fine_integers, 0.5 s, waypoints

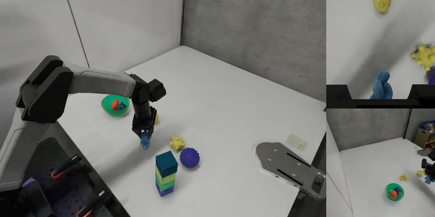R 441 -47 139, 15 10 -98, 62 -79 2, 29. Camera 172 -414 721, 52 51 -69, 70 -71 0
44083,-4702,13891,-29199,-10089,-2735,2928

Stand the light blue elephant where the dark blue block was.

47695,4999,12223,-29745,-8274,-2475,0
